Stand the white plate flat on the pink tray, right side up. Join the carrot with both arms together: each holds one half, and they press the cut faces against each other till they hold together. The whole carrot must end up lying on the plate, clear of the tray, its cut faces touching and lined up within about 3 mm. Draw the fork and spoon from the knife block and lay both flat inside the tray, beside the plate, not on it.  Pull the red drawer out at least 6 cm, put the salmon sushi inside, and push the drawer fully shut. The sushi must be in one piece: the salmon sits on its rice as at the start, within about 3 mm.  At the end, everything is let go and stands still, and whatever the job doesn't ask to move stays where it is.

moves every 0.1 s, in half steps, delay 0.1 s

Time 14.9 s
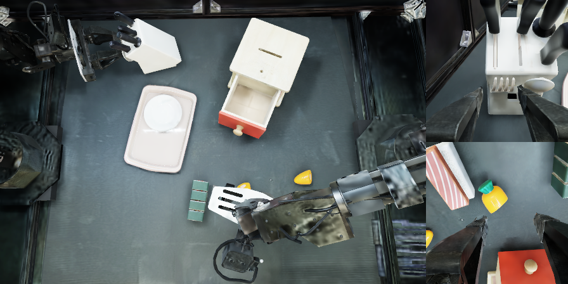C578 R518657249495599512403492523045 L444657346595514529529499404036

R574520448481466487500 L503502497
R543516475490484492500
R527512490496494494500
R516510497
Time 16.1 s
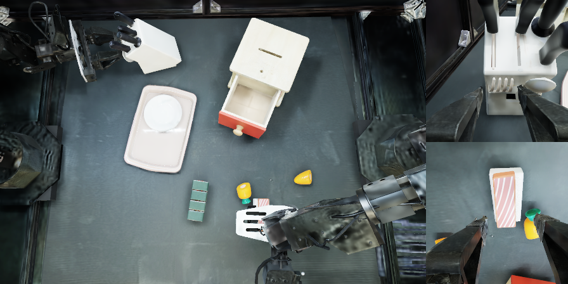C578 R530660240501600501400501504045 L445657345595514529529499404036

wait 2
R497510501500500500516 L500498500500500500464
R497522503500502500516 L499498502501500498464
R499538504500502500509 L500500500500500500478
R501552504 L500500500500500500479
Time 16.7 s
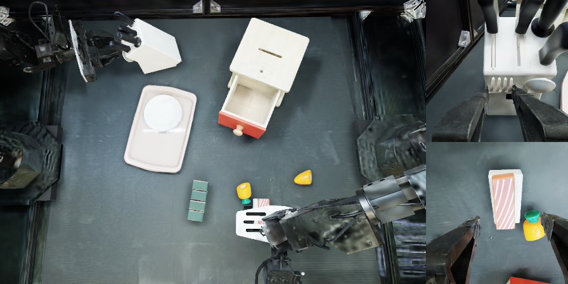C578 R529662240500600501400500504060 L445657345595513529529499404022

R500556506 L494492498502500494479
R502554507 L487484495503500491479
R502544507 L477472494504500482490
R502534507 L467466492505498479490
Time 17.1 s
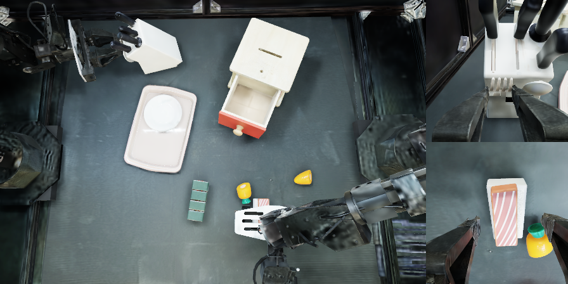C578 R529669240499600500400499504060 L444654345596507528528499404022

R502522507 L462462489506498477490
R504516508 L460462486506498477490
R502512507 L440456479500498494490
R502512507 L419450471495498509490
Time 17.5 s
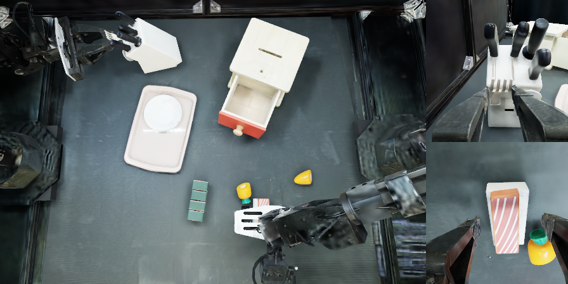C578 R529671240499600500400499504060 L438647343596495527527499404022

R502512507 L424454456513500530490
R502512507 L445468440531504543490
R502508507 L474486423551512552490
R501504504 L491496416565516557490
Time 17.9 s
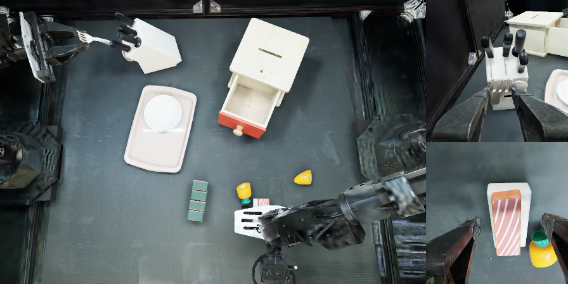C578 R530672240500600501400500504060 L428639335596511525522521405022

R499502504 L499506419575522558490
L502510422580528560490
L508514422583536559490
L514516424583544559490
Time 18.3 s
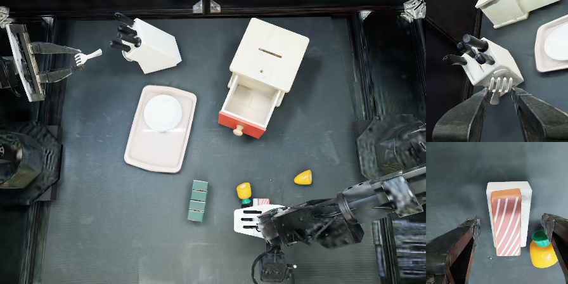C578 R530672241500600501400500504060 L427639322592534521491569429022

L519522428582552555490
L524526432581558552490
L527530435577566546490
L531530437573574545490
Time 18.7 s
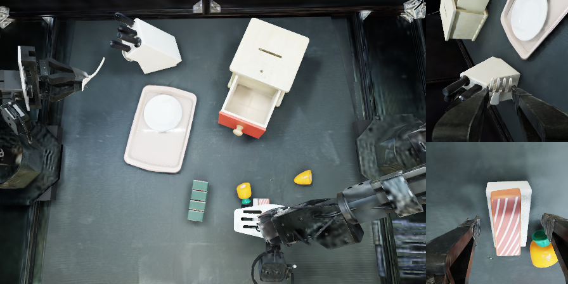C578 R530672241500600501400500505060 L431642310584553513449585485022

L535534442569580539490
L539532450568584537490
L546532459565586532490
L549534462564590529490
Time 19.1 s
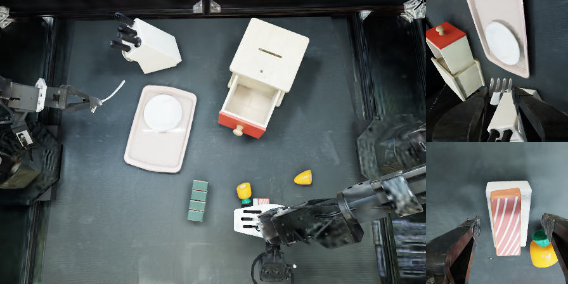C578 R530672241500600501400500505060 L438648300573569498441564550022

L556538467563592527490
L559540470564592523490
L567546473562592518490
L570548476560590515490
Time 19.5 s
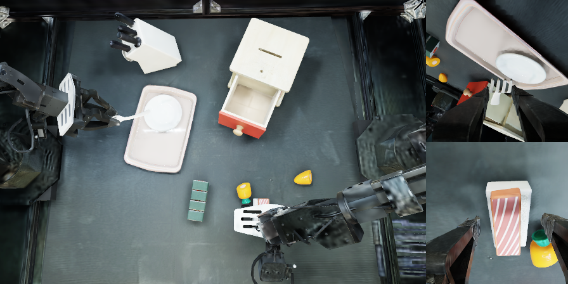C578 R530672241500600501400500505060 L447654293558581488479529594022

L563554484552574510490
L555558488542562507490
L537564498527536503490
L522568504515516501490
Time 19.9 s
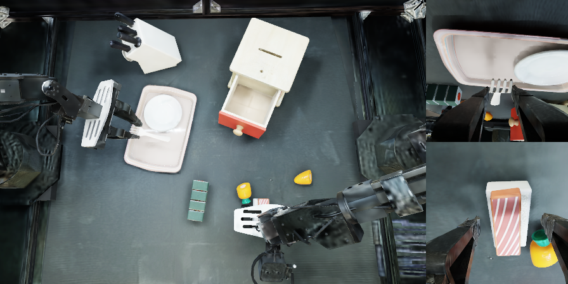C578 R530672241500600501400500505060 L457664289549586488520503598022

L509556505506504502490
L501544504
L496528501
L494518500
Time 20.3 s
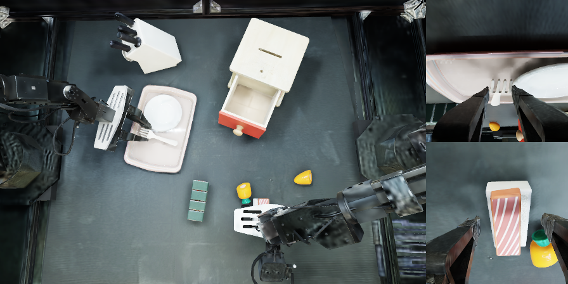C578 R530672241500600501400500505060 L459671290550586489522500598022

L492514497
L490512499
L490510499
L492510499
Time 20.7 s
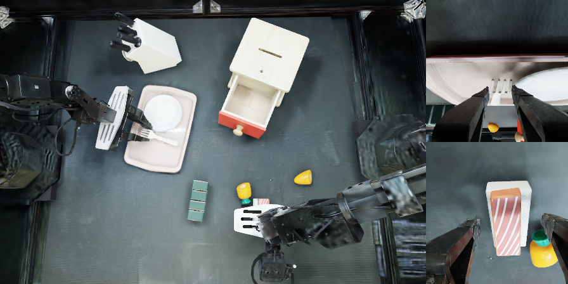C578 R530672241500600501400500505060 L459671290549586489521500598022

L494508500
L496504501
hold
hold
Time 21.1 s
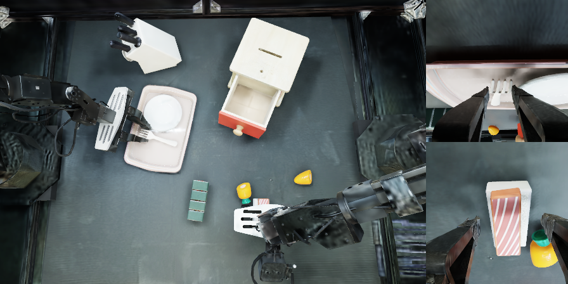C578 R530672241501600501400500505060 L458672290548587489521500598022

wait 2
R501500498500500500461 L498500499500498500521
R500500500500500500461 L498500499500500500521
R500500500500500500474 L502500501501500498517
R500500500500500500484 L502498501
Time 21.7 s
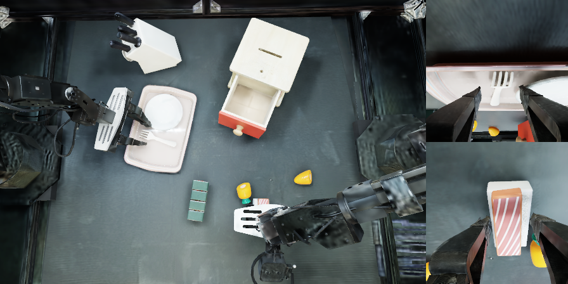C578 R530672241501600501400500505038 L458672290548587489521500598041

R500500500500500500484
R500500500500500500484
hold
L500482500
L502462501
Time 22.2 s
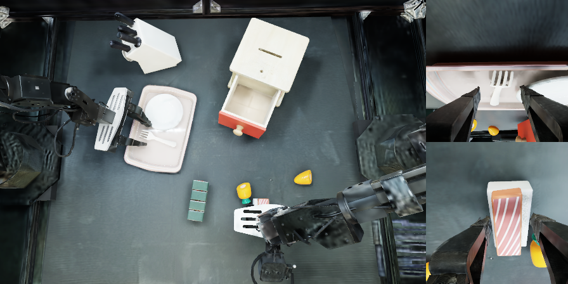C578 R530672241501600501400500505038 L458672290548587490520500598041

R500480500 L492440506490486499500
R500460500 L485426512480472497500
R494420504 L472434524466448494500
R489390507498502506490 L461446533456432493500
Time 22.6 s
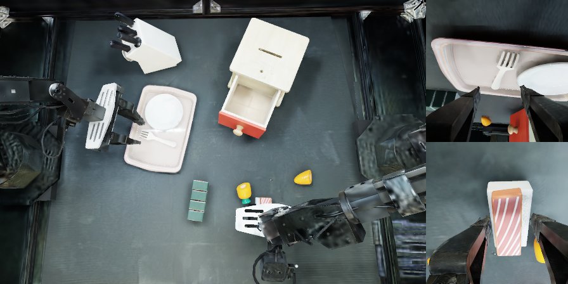C578 R531668242503600502400503505038 L454662290551585487504513599041

R482374551496508511490 L451460536445418489500
R477374594494514517490 L448468533436410488500
R473388630496520518490 L453472536431406486500
R475404642497524516490 L457474538429408483500
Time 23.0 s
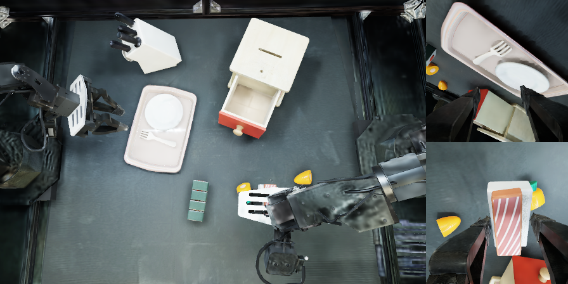C578 R528649254497600500401497512038 L445656296562577488457547578041

R480426641499522510490 L463478540427410478500
R478438641501522509490 L466480541426410476500
R478454641501522503490 L472484543422412474500
R480468641501522498490 L478486545421416472500
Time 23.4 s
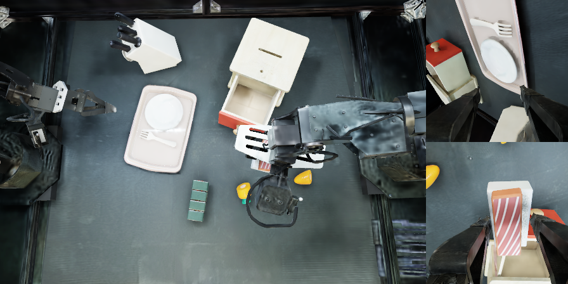C578 R526639279494600501404494526038 L439653303576565495437576519041

R480488639500520494490 L481490548418422469500
R479506637499518491490 L482494551415424465500
R482510604499514491490 L487496555412428460500
R486510576498508493490 L491498556411432458500
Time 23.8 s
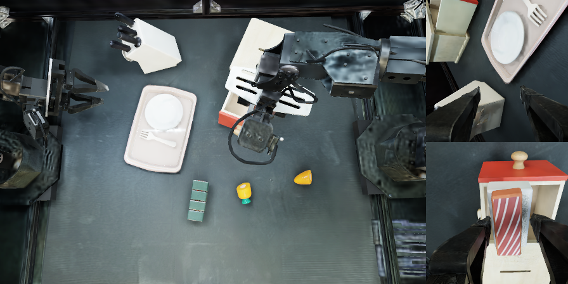C578 R524640302500600501407500538038 L436652311587549504459578453041

R489502538 L496500558414440457500
R491498518 L499504561415446457500
R491496507 L504506567421452455500
R492494504 L507506575427454455500
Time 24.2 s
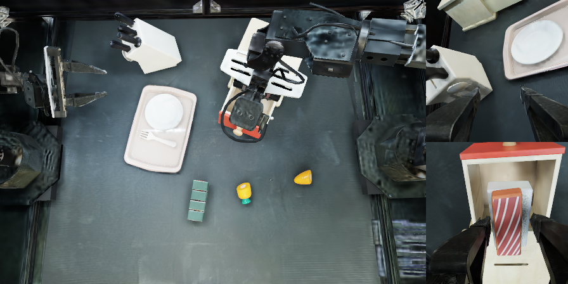C578 R523641306502600500408502538038 L437653319594531514498546411041

R495496502 L511510576433460457500
R497498503 L514514575439466457500
L515510560456476468500
L514506543473484475500
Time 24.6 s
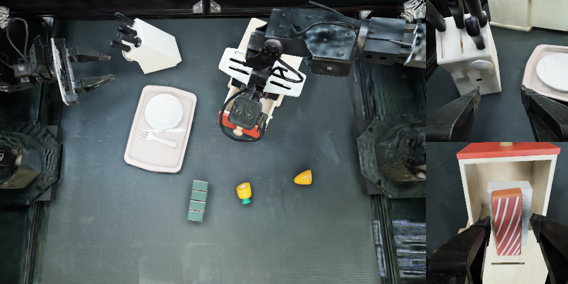C578 R522640306501600501407501538038 L439655331595517526525506403041

L508500524488492487500
L504498514496498492500
L504496508
L502496505
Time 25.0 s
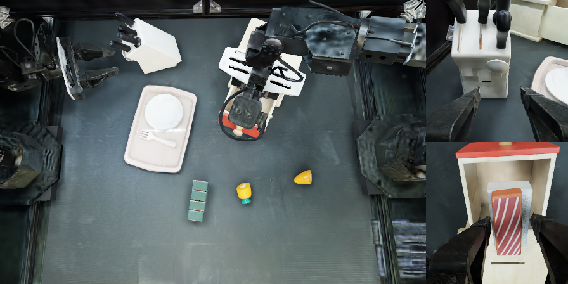C578 R522640306501600501407501538038 L439656333595514528529498404041

L502494505
L502494505
L501496503
hold
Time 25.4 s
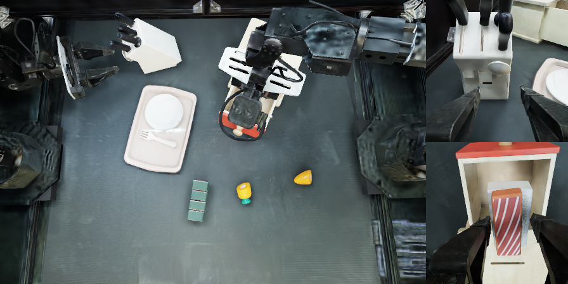C578 R522640306501600501407501538038 L440656334595513528529499404041

hold
hold
R501506498 L504502501500500500505
R501512498 L508504503500500500505
R503536499 L516504503
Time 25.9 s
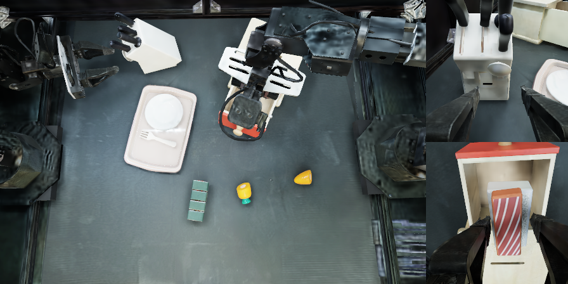C578 R522640307501600501407500538038 L440656334595513528528498404045

R505556498 L521504505
R508574496 L524502504
R508580496 L523502506
R510582495 L523502508
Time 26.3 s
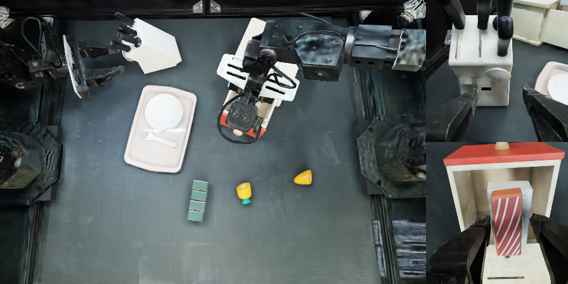C578 R521650307500600501407500538038 L444656335595513528528499404045

R510582495 L525502509
R510574495 L519502507
R510564495 L513502505
R510546495 L506502502
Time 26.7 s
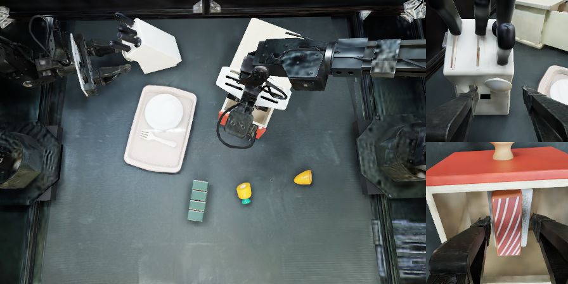C578 R521662307500600501407500538038 L447656336595513528528499404045

R511536493
R510520495
R512514496
R512510496
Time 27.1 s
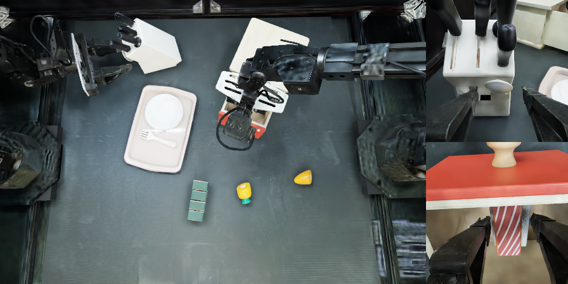C578 R521665307500600501407500538038 L447656336595513528528499404045

R512510496
R511510493
R510508495
R510506497
R505504498
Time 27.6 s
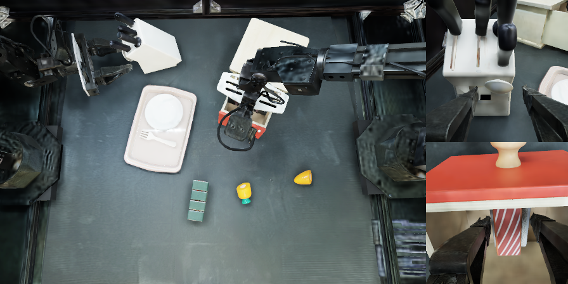C578 R522666307501600500407501538038 L448656336595513528528499404045

hold
hold
hold
R501500498500502500514 L500500500500500500460
R501500498500502500509 L500500500500500500460
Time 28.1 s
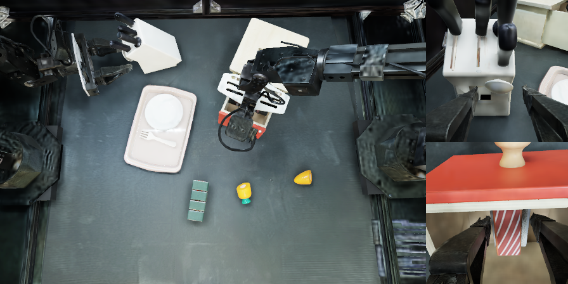C578 R522666307501600500407501538040 L448656336595513528528499404033

R501500498500502500506 L500500500500500500468
L500500500500500500474
L499498502500500500474
L500500500500500500474
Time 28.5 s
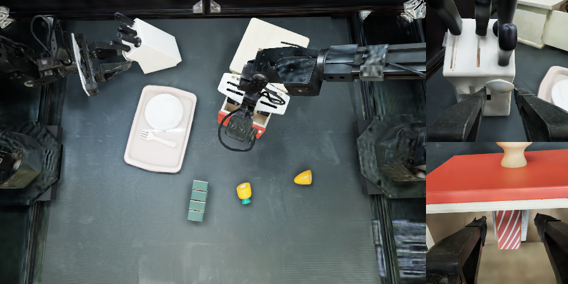C578 R523666306502600500408501539046 L448656336595513528528498404027

R498478499
R498458499
R496420501 L494492500
R491386501 L488484498503500499490
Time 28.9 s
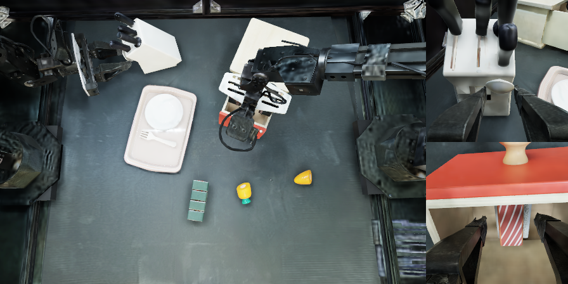C578 R524662306504600500408504539046 L448656336595513528528498404027

R497376490502506507500 L480470497504500495490
R505380479502514507500 L470462496503498492490
R531412443504536508500 L465456492501498492490
R549440411503556510500 L463454491503498492490
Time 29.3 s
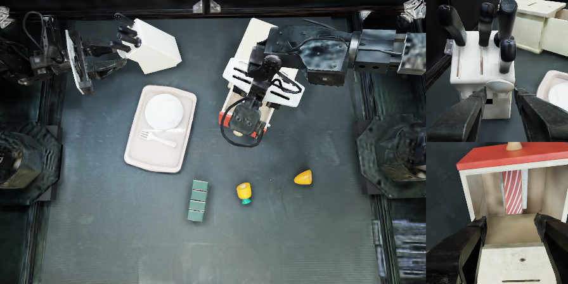C578 R526644303502600501413502550046 L444651336596509527527499404027

R567478390502560505500 L450452484
R575502384500558500500 L436448482500498500490
R576532387501556490500 L436452471509504510490
R577550390503554484500 L443460463520508520490
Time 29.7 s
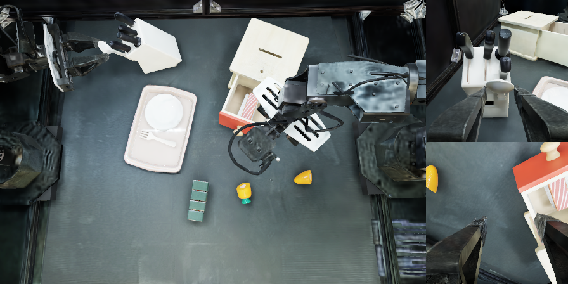C578 R538644283503600501440501580046 L435642333596508527527502404027

R577574391511548476500 L475480451542520532490
R575586395515542469500 L502498446559530542490
R558580419514528471500 L521510442571540544490
R543566445512518477500 L528514438575546546490
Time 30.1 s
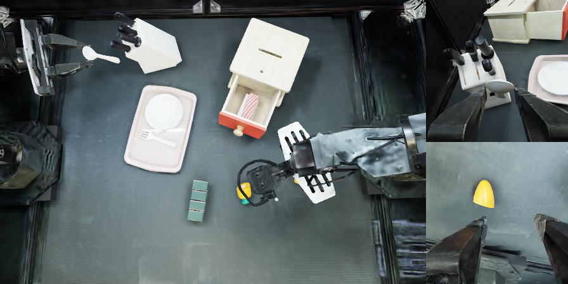C578 R551657265519598505465502594046 L433639325596523516506538408027

R522536474508508488500 L528518438576550542490
R510516491505504493500 L527518442580554539490
R503506499 L526518445578558536490
R502504501 L528520446577560534490
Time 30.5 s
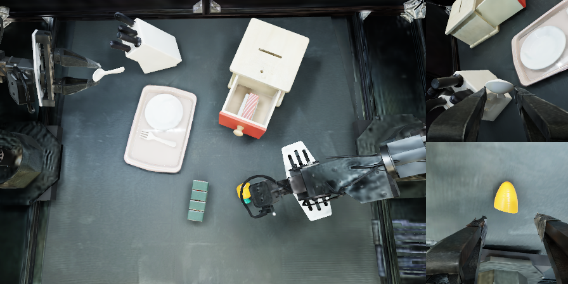C578 R553661261525597507469500595046 L438642314591542500466574442027

L528518451577564527490
L530520451578568526490
L529522453575572522490
L529522453574574520490
